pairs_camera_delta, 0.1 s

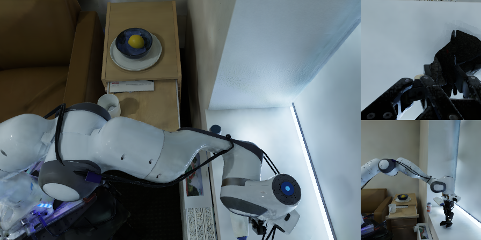R 236 321 879, 0 49 87, -6 -87 49, 35. Camera 1052, 1 -45 -89

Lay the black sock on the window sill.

position x=+3 y=+36 z=+14 rotation rx=+2.1 ry=+0.1 rz=+0.5 grip=-35
